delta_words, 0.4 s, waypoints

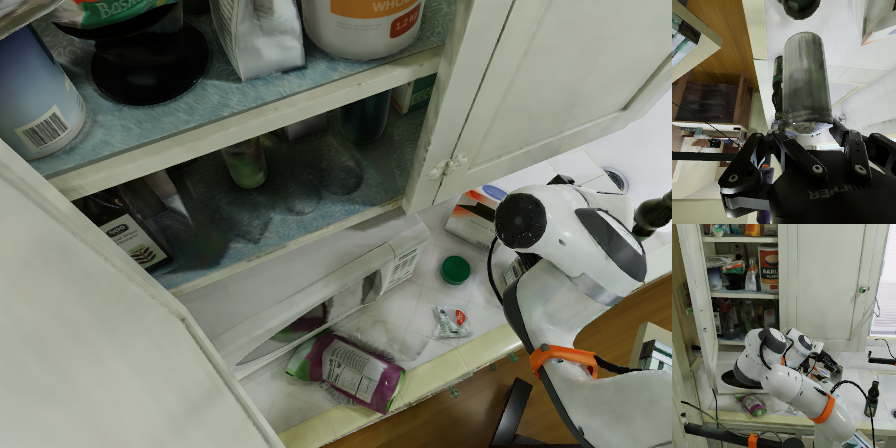R 459 705 375, 70 62 37, -49 3 87, 67. Camera 1006, 0 90 44, 100 0 0

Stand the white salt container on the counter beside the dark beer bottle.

R right 74 down 89 away 20 tipaway 2 cw 9 tipleft 1 close 40
